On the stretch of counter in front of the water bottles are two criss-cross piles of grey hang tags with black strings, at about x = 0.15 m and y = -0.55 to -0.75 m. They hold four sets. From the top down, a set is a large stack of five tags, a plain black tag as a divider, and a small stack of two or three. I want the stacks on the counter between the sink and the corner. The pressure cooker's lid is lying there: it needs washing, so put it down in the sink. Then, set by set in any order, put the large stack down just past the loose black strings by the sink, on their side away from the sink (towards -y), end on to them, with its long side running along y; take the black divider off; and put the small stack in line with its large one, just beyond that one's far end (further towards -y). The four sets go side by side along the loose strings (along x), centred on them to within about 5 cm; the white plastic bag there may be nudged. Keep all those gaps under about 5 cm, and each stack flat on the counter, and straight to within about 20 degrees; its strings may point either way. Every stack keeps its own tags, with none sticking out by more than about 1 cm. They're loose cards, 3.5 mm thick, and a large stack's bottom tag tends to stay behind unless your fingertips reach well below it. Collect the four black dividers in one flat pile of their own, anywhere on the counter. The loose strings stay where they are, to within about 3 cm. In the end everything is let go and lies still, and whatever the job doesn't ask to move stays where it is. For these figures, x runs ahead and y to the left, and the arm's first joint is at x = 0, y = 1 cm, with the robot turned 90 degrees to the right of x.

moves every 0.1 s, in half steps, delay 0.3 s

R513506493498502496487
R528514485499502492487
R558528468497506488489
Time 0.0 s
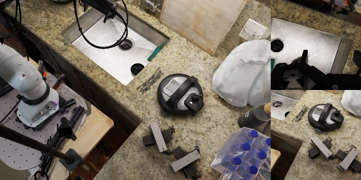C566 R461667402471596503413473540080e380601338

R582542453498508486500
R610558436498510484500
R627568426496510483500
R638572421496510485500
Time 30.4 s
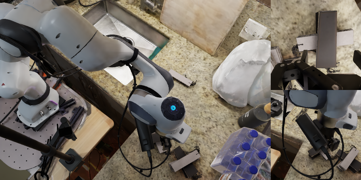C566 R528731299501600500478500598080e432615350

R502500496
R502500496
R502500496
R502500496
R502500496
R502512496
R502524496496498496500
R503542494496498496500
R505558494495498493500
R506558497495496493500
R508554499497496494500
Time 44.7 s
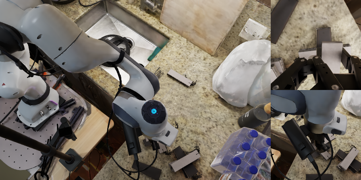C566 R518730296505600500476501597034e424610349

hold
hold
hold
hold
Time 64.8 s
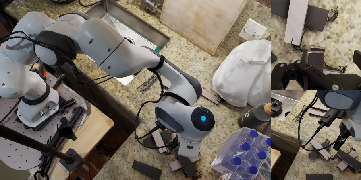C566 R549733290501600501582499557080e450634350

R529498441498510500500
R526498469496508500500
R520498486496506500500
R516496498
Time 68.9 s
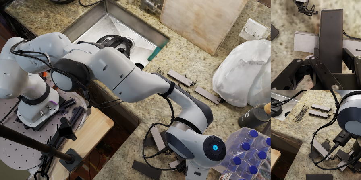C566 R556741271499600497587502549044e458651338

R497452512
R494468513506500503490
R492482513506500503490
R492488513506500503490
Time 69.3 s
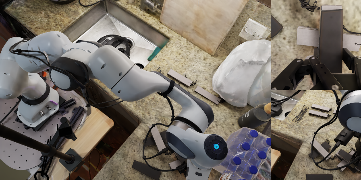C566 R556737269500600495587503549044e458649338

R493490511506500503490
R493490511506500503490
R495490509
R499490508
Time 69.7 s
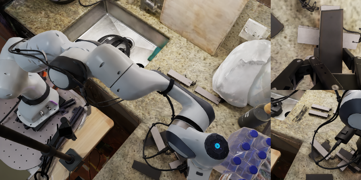C566 R556735270500600495587502549044e457648338

R502492504
R502496502
hold
R502502500
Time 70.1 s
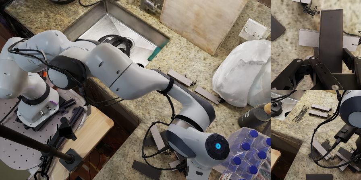C566 R555734271499600497587503549044e457648338

R502504498
R502504498
R502502498
hold
hold
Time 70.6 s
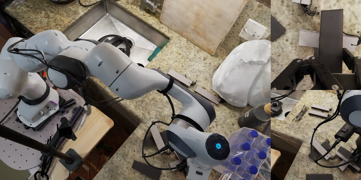C566 R555733271499600498587502549044e457647338

R504500498
hold
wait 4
R482502496500490500490
R465502492500482500490
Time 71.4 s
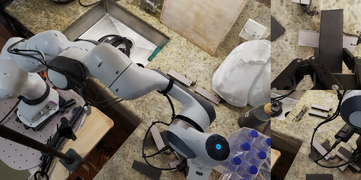C566 R555733271499600498587502549044e457647338

R425504488502462500490
R391504484502448498490
R351508485504430498490
R324514492506420497490
R322528504506424497490
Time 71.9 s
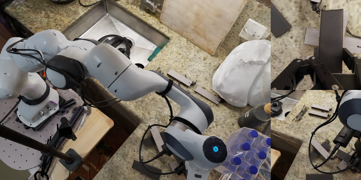C566 R551734268498600497581503558044e455645338

R331542513509432495490
R373558524507454495490
R411568524505472494490
R449560523501486494490
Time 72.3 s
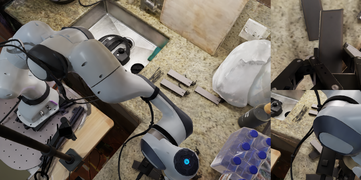C566 R530737261498600498555503583044e448633339

R474550517501492494490
R487528511501496494490
R492512503501498494490
R494504497499498494490
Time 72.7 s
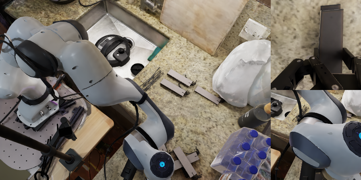C566 R517747263498600500542501591044e444628339

R494502495499500492490
R494502495499500494490
R492502497501500494490
R492502499
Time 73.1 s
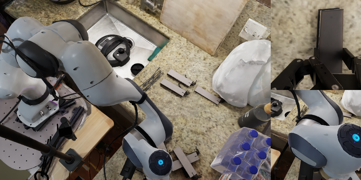C566 R517749265498600500541501591044e444628339

R494498501
R494498501
R494498501
R496500502
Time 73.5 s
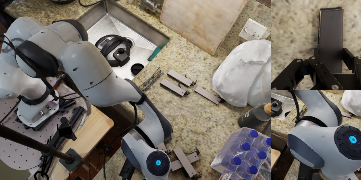C566 R517750264500600500541500591044e444628339

hold
hold
R502498500500500500520
R502498500500500500520
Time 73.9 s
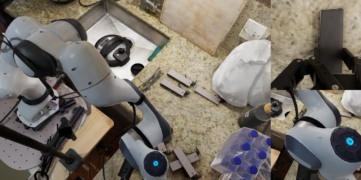C566 R516750264501600500541500591044e443627339

R502498500500500500520
R502498500498500500514
R502480500498500500506
R502462500
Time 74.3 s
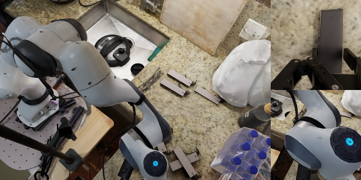C566 R516750264501600500541500591050e443627339

R513436508
R521414514
R554422536502522504516
R587436552501546506516
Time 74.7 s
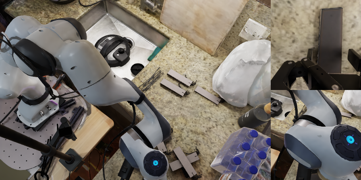C566 R517747264502600499541500591064e443626340

R616458561499566508514
R634478565499578510506
R627494552497576510500
R618506539497570510500
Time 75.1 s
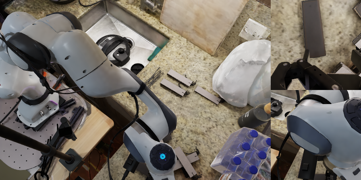C566 R525736270504600501552496585077e441624343

R590512522497554510500
R567512510497542510500
R540512498497526508500
R523510493497516508500
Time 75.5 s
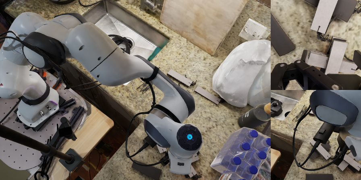C566 R543732281504600501579496562080e447629346

R511510491497510508500
R507510495499508508500
R506510497499506506500
R506510499499506506500
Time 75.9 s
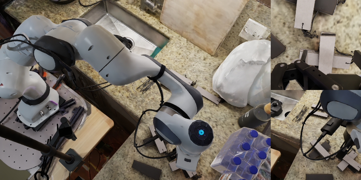C566 R549732282503600500585497552080e450634347

R506510497499504506500
R506506497
R504504496
R502500496
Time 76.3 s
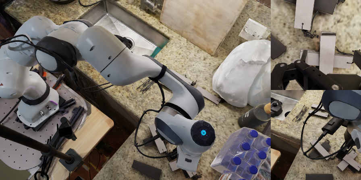C566 R549732282502600500587499550080e451635347

R500498496
R498496498
R498496500
R498498504
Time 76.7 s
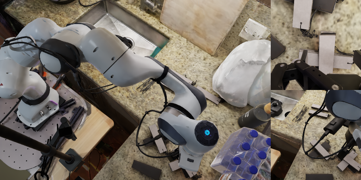C566 R550734282500600499587501549080e453638346

R497500506
R497500506
R497500506
R497500506
R497512506
R497526506498498500500
R498546504
R498562500494500499500
R500562496494500499500
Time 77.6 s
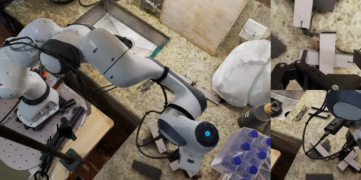C566 R550733281500600499587501549080e453638346

R503554494494500497500
R505536494494500497500
R505518492494500495500
R505508494
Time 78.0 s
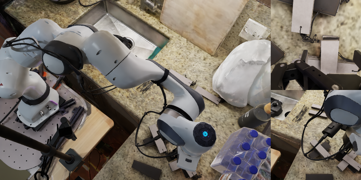C566 R549740282498600499587502549080e454640347

R505504494
R504504496
R502504496
R500504498498500498460
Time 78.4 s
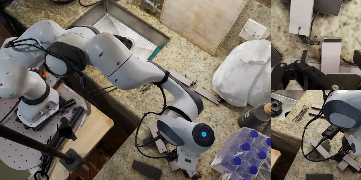C566 R549743282498600498587503549080e455641347

R498502500498500500460
R498498500500500500460
R500496498500500500460
R498496498500500500460
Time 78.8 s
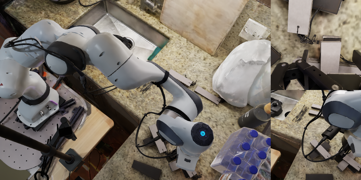C566 R549744282499600497587502549073e455641347

R498496498500500500460
R500496500500500500460
R500498502500500500465
R500480502500500500466
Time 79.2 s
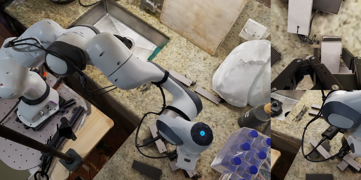C566 R549744282499600497587502549040e455641347

R500462502500500500466
R500450502502500500466
R496446504
R491460505
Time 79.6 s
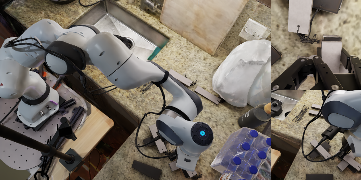C566 R549743281499600496587502549034e455641347

R492476503
R490492503
R490500503499498506490
R490500503499498506490
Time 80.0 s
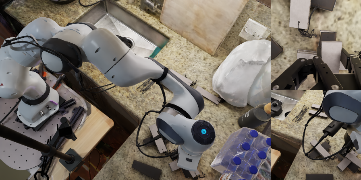C566 R550736281502600497587500549034e453638348

R490500501499498506490
R490500499499498506490
R492498497
R496498496
R500496496
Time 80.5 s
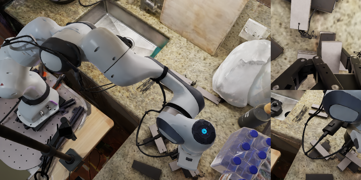C566 R550736282501600498587500549034e453638348

R502496498
R504496498
R504498498
hold
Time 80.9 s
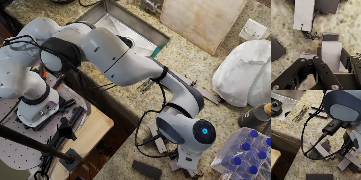C566 R549736282499600497587502549034e453638348

hold
hold
hold
R507504513500498500490
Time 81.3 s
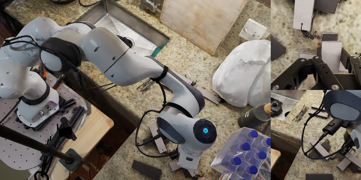C566 R549736282499600497587502550034e453638348

R513504528500496500490
R526506557502488500490
R535510584502484500490
R545512616502476500490
R553514635500470500490
R556516645500468500490
R560516648500466498490
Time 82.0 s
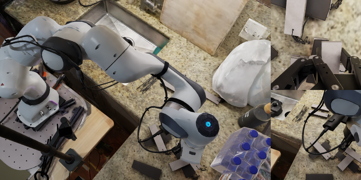C566 R552736289499600498584502554034e453638350

R560518646500464498490
R561520640500464498490
R562522632500464500490
R560524627500466500490
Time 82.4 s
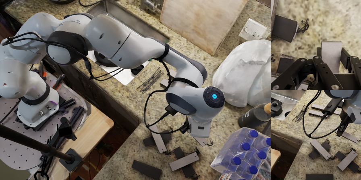C566 R561737313500600499575501566034e454639356

R555536607498474500490
R548546590498480500490
R536562558498488500490
R525572533498494500490
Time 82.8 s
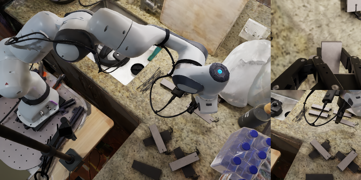C566 R569738335500600500564499577034e455643362

R517566512
R516556504
R518538504
R520524504
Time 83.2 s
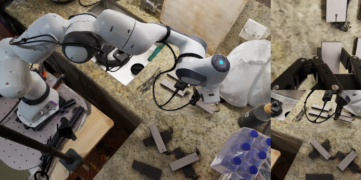C566 R572745344499600500559501581034e458649364

R519516506503500494490
R519512506503500494490
R517512506503500494490
R515514506
